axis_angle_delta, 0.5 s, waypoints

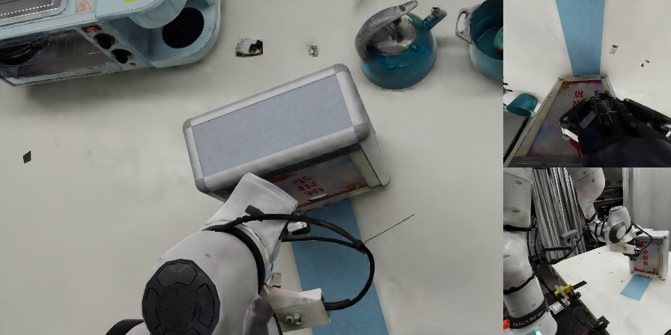R 594 85 143, 39 11 -91, -31 95 -1, 21. Camera 457 -171 894, 25 36 -90, 14 -93 -33

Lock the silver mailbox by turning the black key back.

position: 0.0 -0.2 0.1; rotation: -0.30 -0.03 -0.95 0.2; gripper: 0.0
